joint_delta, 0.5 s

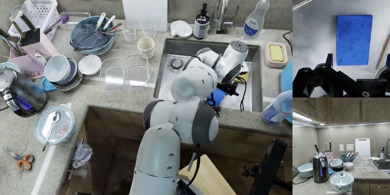R joints -44 65 -24 -71 29 126 -5, 352 -632 -73, -2 7 -100, 93 36 1, 88. Camera 50 -117 964, 42 -15 -89, -53 -84 -11

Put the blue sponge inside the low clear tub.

R499511500508503507498499
